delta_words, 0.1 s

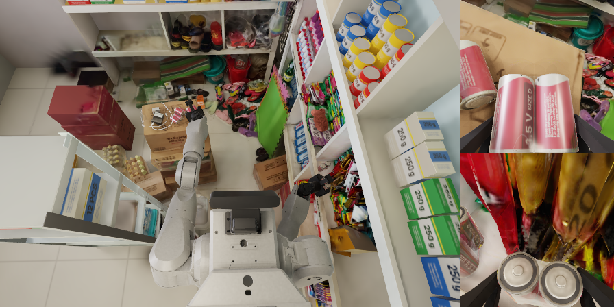R 553 1275 369, 82 47 33, 38 0 -93, 66. L -229 1345 876, -29 65 70, 87 -12 47, 67. Camera 1358, 1 92 39, 100 -1 0

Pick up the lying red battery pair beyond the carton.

R down 4 tipnear 1 close 12 L right 2 down 1 tipaway 0 close 14
